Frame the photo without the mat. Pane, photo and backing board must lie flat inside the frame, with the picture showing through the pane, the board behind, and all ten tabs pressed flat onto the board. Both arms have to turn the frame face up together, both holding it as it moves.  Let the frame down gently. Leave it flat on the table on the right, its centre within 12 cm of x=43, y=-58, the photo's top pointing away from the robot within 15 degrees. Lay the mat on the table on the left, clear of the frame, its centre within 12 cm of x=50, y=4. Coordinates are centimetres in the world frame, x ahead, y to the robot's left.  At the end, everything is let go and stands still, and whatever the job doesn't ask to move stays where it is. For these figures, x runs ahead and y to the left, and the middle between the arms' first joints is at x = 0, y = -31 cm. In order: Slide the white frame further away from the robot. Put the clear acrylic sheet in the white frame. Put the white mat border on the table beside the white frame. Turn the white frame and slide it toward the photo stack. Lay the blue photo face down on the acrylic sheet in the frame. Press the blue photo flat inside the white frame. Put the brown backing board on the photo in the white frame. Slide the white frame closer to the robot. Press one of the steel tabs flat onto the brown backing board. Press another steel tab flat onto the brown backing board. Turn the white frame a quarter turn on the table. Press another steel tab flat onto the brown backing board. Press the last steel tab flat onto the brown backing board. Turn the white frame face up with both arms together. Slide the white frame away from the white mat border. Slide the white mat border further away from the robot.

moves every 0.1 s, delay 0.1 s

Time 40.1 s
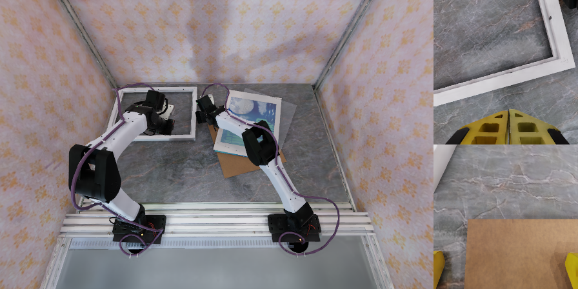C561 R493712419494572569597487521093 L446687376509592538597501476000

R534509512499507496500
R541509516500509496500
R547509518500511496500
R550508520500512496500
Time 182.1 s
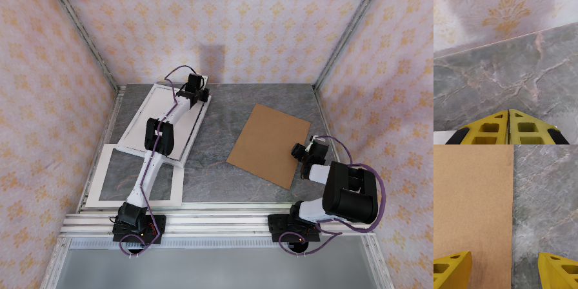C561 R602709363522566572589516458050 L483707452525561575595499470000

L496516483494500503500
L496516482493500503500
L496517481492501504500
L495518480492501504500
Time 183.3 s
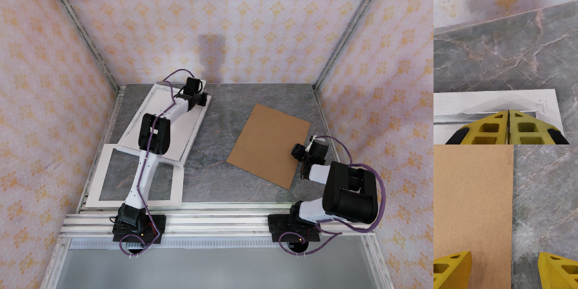C561 R602709363521566572589516458050 L479709443523567571595499470000

L487466480
L495465494506501499500
L498468504508501499500
L498474503507501499500
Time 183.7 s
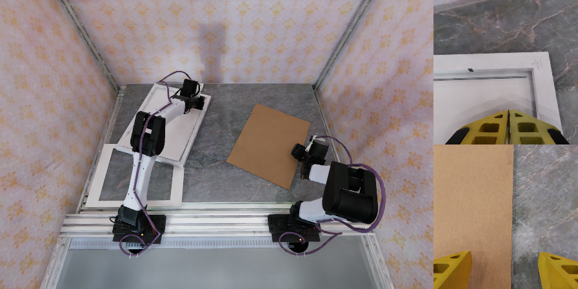C561 R602709363521566572589516458050 L477706435522571568595499470000

L498475502506501499500
L498475502506501499500
L498476503506501499500
L498480503505501499500
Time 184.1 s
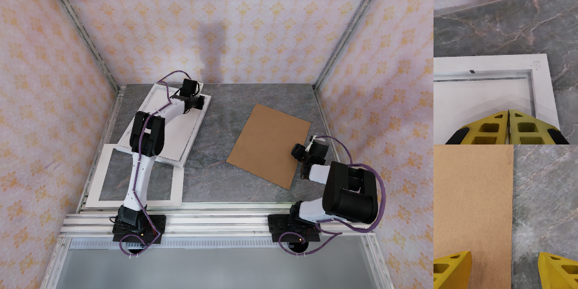C561 R602709363521566572589516458050 L477704435522569569595500470000

L498488503503501499500
L498499501
L499506499
L501507498
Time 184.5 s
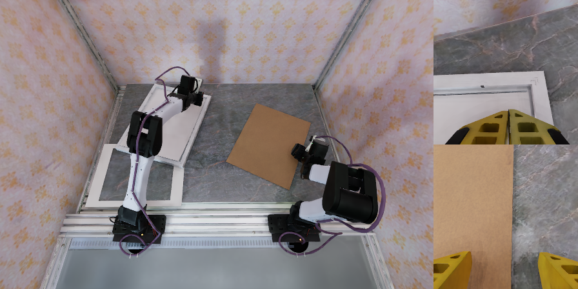C561 R602709363521566572589516458050 L476698437523565572595501470000

L502507497
L502507497
L502507498
L501505499
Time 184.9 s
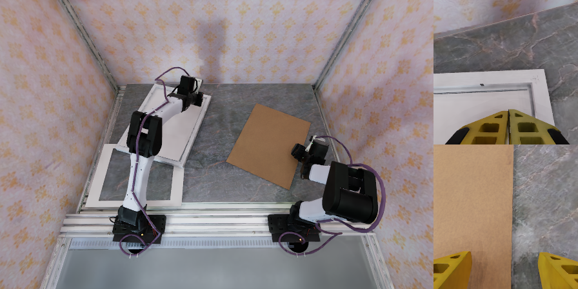C561 R602709363521566572589516458050 L476699436523566572595500469000

L501504499
L501504499
L500504499
R496502502501499500500 L494498489499500501500
R493503504503498499500 L489491478499501502500
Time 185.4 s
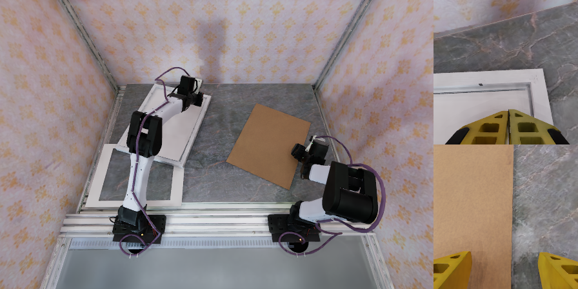C561 R602709362521566572589516458050 L476699436524566571595500469000

R493510503503498500500 L478488459497503504500
R494516504502499500500 L471475451498505504500
R497515503501500500500 L465470446499505504500
R498508504501501500500 L462474445499505504500
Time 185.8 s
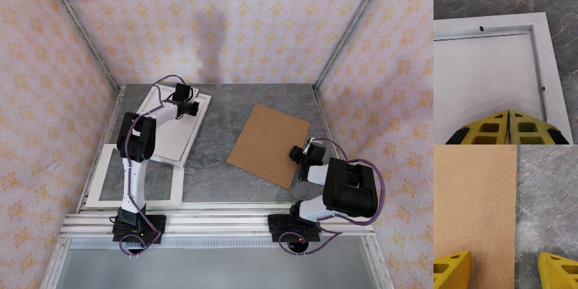C561 R601712362520566572590517460050 L469702420522574564594502466000

R494509501499502500500 L462486440497505504500
R490510503498504501500 L463494437495505504500
R486510501497505501500 L464497435493504504500
R484511497497508501500 L464496435492504504500
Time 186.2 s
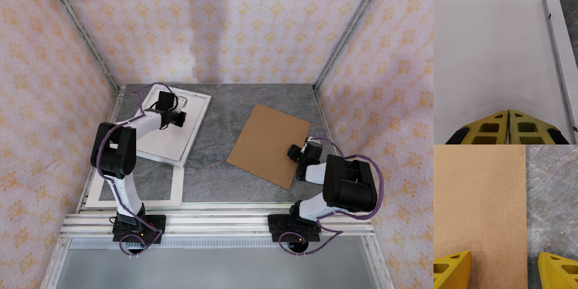C561 R598712364521564574590517460050 L455699400520578559593503463000

R480511494496509501500 L464497431491503503500
R476511492496510501500 L463501427489503503500
R472512492495509501500 L463504425488501502500
R471511491495509501500 L464505425487500502500
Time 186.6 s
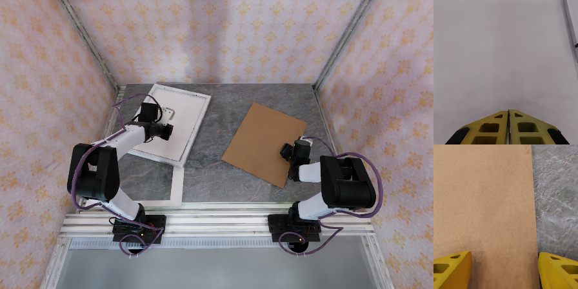C561 R590712365523564574588518457050 L442697380519582554593504463000

R473511492495507501500 L465507430489498501500
R475510494495505501500 L466509435491496500500
R485514492492502500500 L473519445493494499500
R492517489489500499500 L479527453494493499500
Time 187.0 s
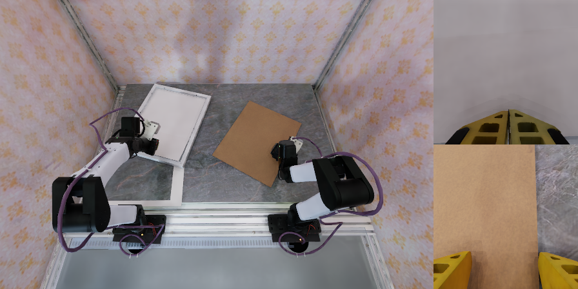C561 R580712365525563573587519455050 L429697361514585551595503468000

R502506484488498498500 L491523469494496499500
R508494478486496498500 L497512485497499499500
R502488492484487497500
R494488510482479495500
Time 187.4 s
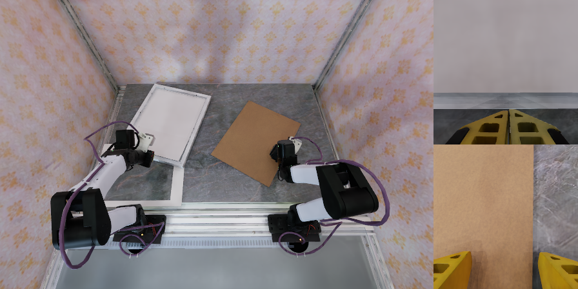C561 R579710362523568570588517455050 L426703351512588547596501473000

R485496528478466495500
R480502534475456495500
R481507536477450497500
R479508535480446499500
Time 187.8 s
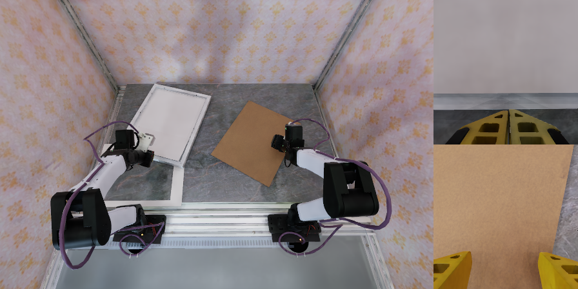C561 R577704373507577563597510478050 L426703351513587547596501472000

R477507535486444503500
R476505535490444507500
R476504535496445511500
R476502534500445514500
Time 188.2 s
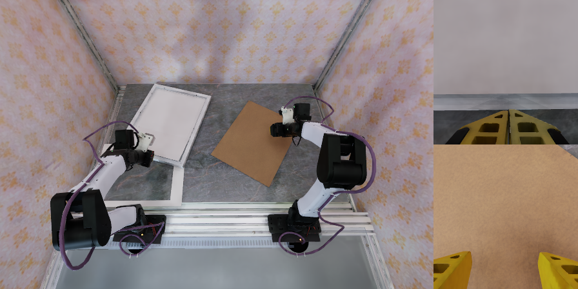C561 R575704389478583551596512524050 L426703351513587548596501472000

R477501532506447517500
R477500532510449520500
R480503531513455522500
R482506533515460523500
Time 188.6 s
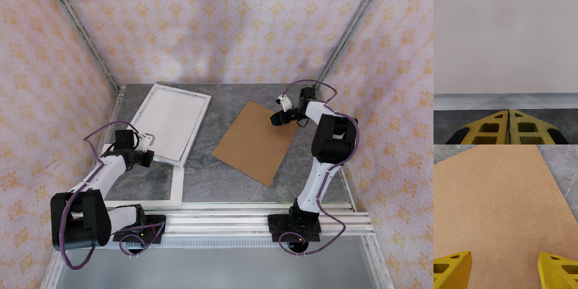C561 R572702406446574540573518566050 L426703351513587547596501472000

R487517534512471518500
R491526535508481512500
R492524517503488508500
R493517502499493506500
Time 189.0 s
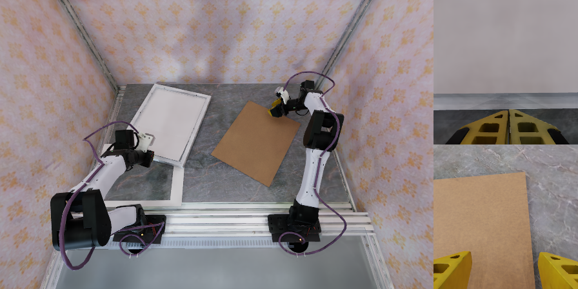C561 R571706423429561535552512585050 L426703351513587547596501472000

R493510490496495506500
R494507492497496505500
R494507493497496505500
R495507495498497505500
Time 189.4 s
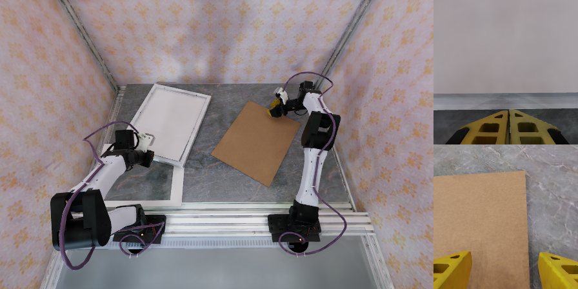C561 R571707423427560532549513586050 L426703351513587547596501472000

R495508495498498504500
R497510495497499503500
R498509496497499502500
R499507497
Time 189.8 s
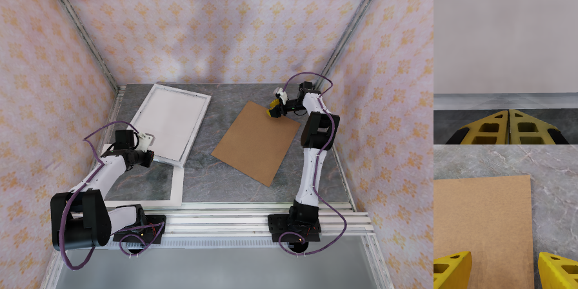C561 R569708423424558531547515587050 L426703351513587547596501472000

R500504499
R501497501
R501494503
R501494503
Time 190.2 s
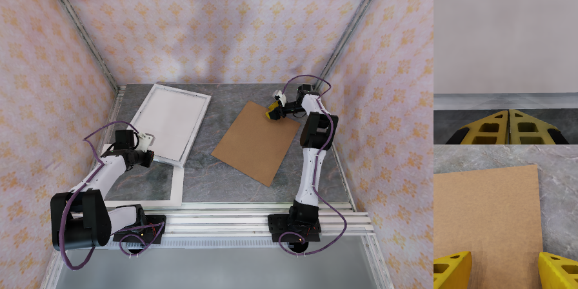C561 R569711421423558528546519587050 L426703351513587547596501472000

R501495503
R501496502
R501497501
R501497501
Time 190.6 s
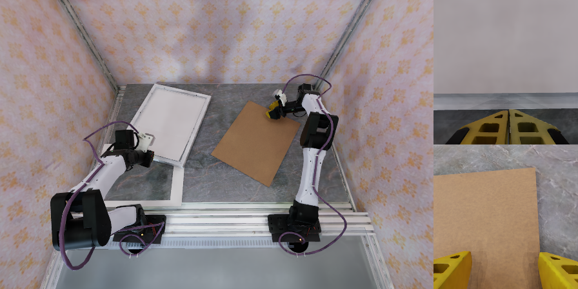C561 R569710422423557529546518587050 L426703351513587547596501472000

R501498500
R501498500
R501498500
R501498500 L500506504501500500500
R501498500 L499512509503499500500
L500516508502499500500
L500517507500499500500
L500511507
L501506508
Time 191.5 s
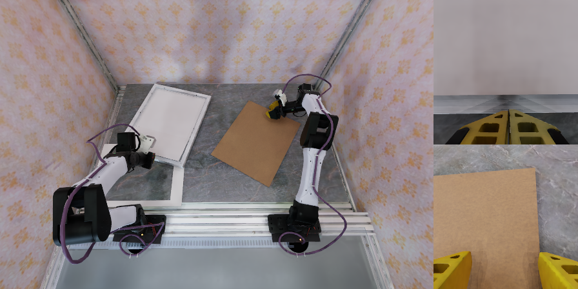C561 R569710422423557529546517587050 L426707351513587547596500472000

L501504508
L502504509
L501504509
L502503511
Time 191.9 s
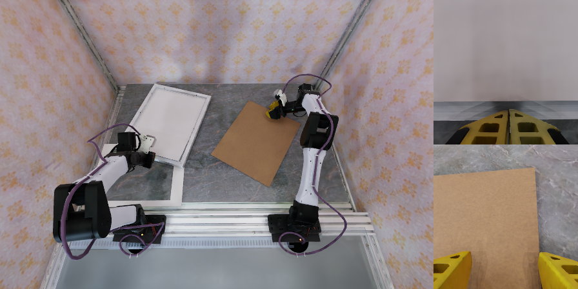C561 R569710422423557529546517587050 L426708352513587548596501472000

L502502512
L503502513
L503502512
L503502512
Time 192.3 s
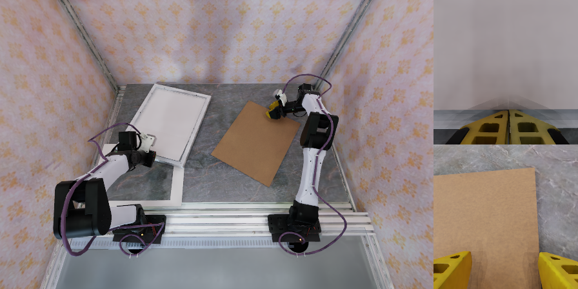C561 R569710422423557529546517587050 L426708354514586549596501472000

L502504507496499501500
L502506502495500501500
L500498488492499501500
R500498501 L498490475490499500500
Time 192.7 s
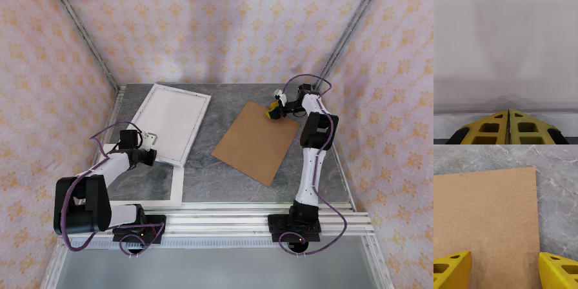C561 R569710422423558529546518587050 L427708355514586549596500472000

R500498501 L498472466490499500500
L499456464491500500500
L498440478499500501500
L498434487504500501500
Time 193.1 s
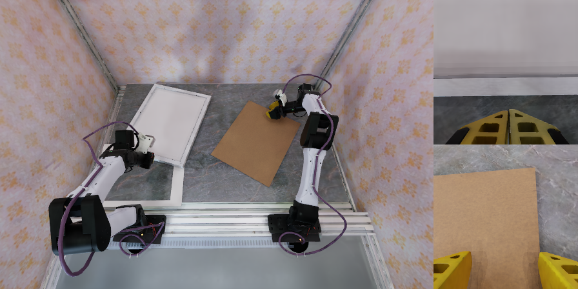C561 R569710422423557529546518587050 L427699347514588545596499472000

L499457490
L500479491
L501497492495500500500
L501499495496500500500
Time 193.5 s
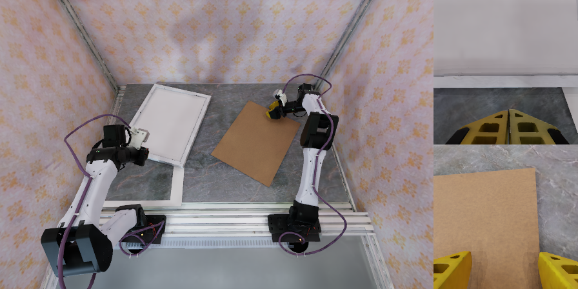C561 R569710422423557529546518587050 L426686345513586549596501473000

L500497499
L500496501
L500495502
L500496503
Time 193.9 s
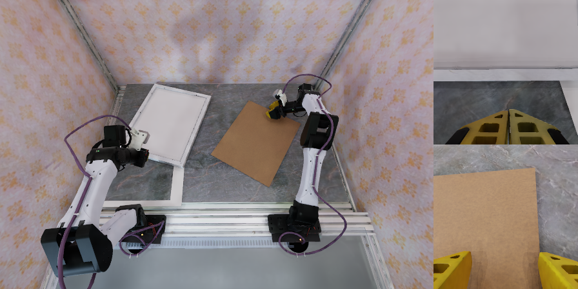C561 R569710422423557529546518587050 L426686344513587547596500473000

L500498502
hold
hold
hold
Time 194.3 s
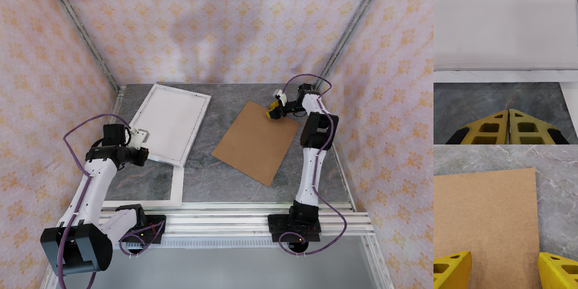C561 R569710422423557529546518587050 L426685344513587547596500473000

hold
R506500507500501499500 L509504493499506503514
R512500514499502500500 L519508484498511507507
R511507514500502499500 L536512474497522513507
R508531504497502500500 L545516466497530518500
